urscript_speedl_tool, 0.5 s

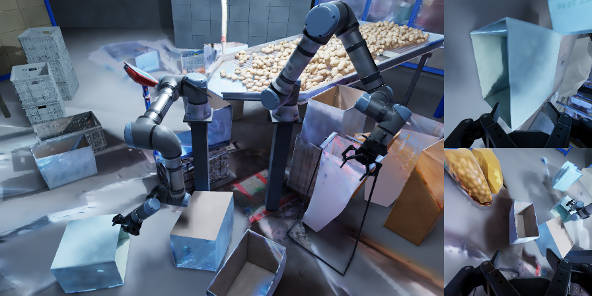R 535 735 862, -52 82 -24, -76 -32 56, 87. L -563 1216 971, -72 69 11, -70 -71 -11, 88. Camera 1517, 0 57 82, 100 0 0

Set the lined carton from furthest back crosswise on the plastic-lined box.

speedl(in_tool([0.000, 0.000, -0.001, 0.00, 0.00, 0.00]), a=5) # right
rq_move(1) # right
speedl(in_tool([0.027, -0.009, 0.119, -0.09, -0.02, 0.02]), a=5) # left
rq_move(0) # left
